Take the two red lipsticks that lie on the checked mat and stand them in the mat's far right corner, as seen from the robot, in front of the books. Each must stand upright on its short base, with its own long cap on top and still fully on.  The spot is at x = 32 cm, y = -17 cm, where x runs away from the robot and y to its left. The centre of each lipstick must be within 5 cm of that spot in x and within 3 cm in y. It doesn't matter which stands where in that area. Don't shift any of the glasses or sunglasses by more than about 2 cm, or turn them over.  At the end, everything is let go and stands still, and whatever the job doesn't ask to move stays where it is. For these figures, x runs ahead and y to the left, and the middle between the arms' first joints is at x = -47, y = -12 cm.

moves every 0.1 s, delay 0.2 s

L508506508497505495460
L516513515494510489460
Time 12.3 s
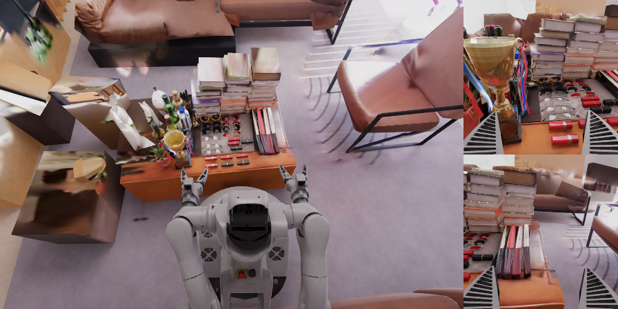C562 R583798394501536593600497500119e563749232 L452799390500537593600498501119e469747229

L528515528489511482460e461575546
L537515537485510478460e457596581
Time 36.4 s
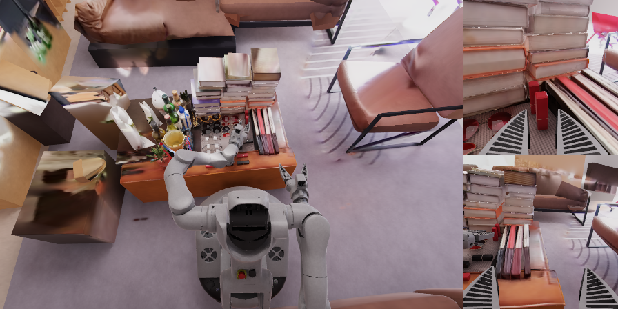C562 R583798394501536593600497500119e563749232 L522830485529535589595500468039e447741379

L494476491e479489498
L497485496e486496497
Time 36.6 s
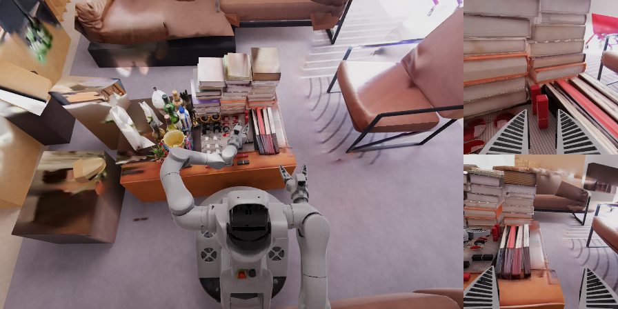C562 R583798394501536593600497500119e563749232 L520825481529535589595500469039e442737380

L496497499
L499501499
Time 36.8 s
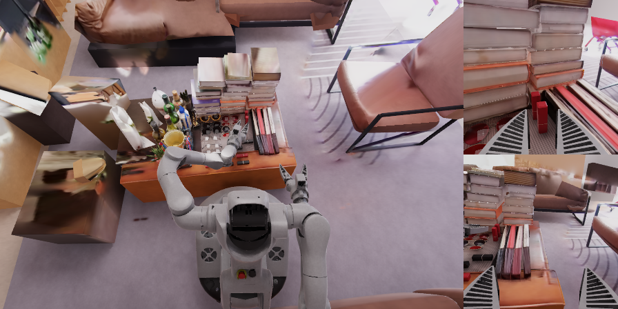C562 R583798394501536593600497500119e563749232 L520821479530534589595500469039e439735379

hold
hold
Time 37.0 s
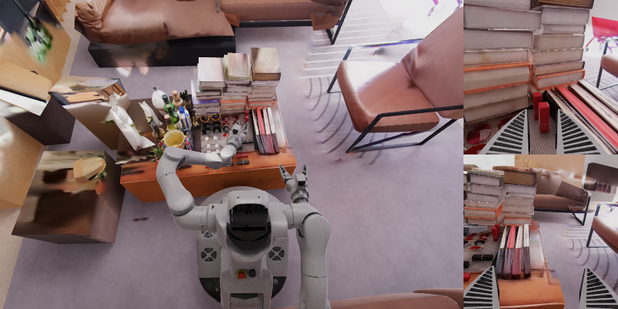C562 R583798394501536593600497500119e563749232 L519820479529534589595500469039e438735379

hold
hold
hold
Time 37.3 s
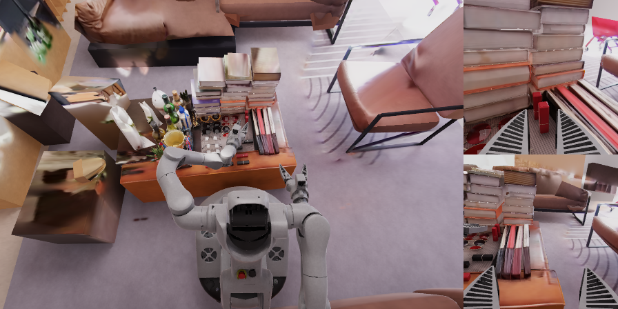C562 R583798394501536593600497500119e563749232 L519820479530534589595500469039e438735379

hold
hold
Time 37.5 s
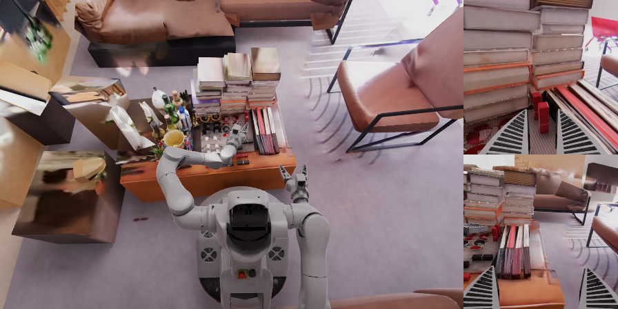C562 R583798394501536593600497500119e563749232 L519820479530534589595500469039e438735379

hold
hold
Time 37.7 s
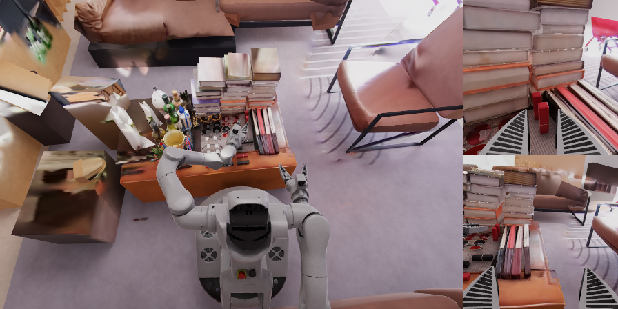C562 R583798394501536593600497500119e563749232 L519820479530534589595500468039e438735379

hold
hold
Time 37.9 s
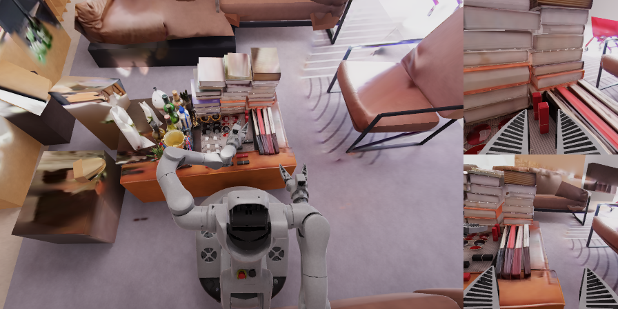C562 R583798394501536593600497500119e563749232 L519820479530534589595500468039e438735379

hold
hold
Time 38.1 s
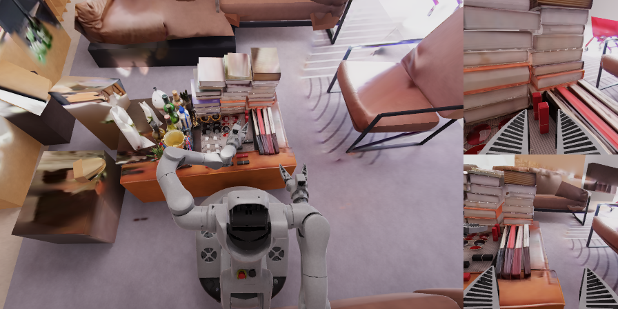C562 R583798394501536593600497500119e563749232 L519820479530534589595500468039e438735379

done
